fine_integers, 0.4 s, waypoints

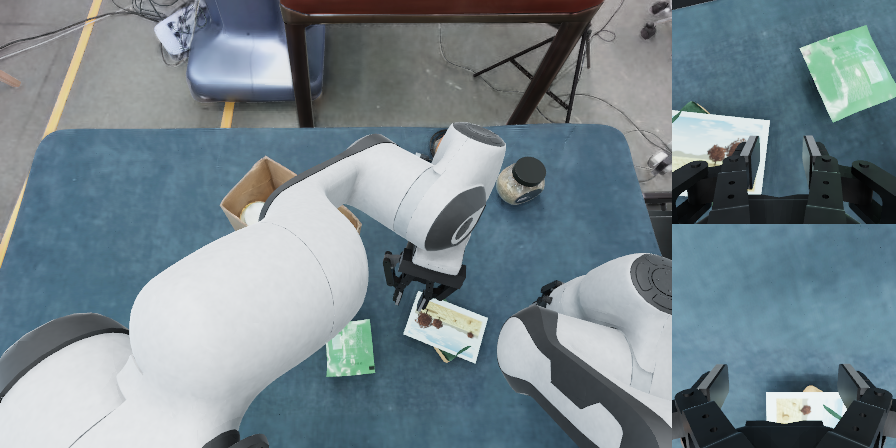R 367 -361 112, 1 0 -100, -93 37 0, 76. L 420 -152 129, -43 15 -89, 28 96 2, 32. Camera 247 -25 866, 39 1 -92, 1 -100 0
36678,-36069,11236,-17544,25977,-10,7574,41956,-15188,12923,-3671,-26457,-1232,3182

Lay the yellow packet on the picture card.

38493,-41052,14044,-17541,25978,1,8500,40298,-12953,12269,-916,-27060,-406,8495
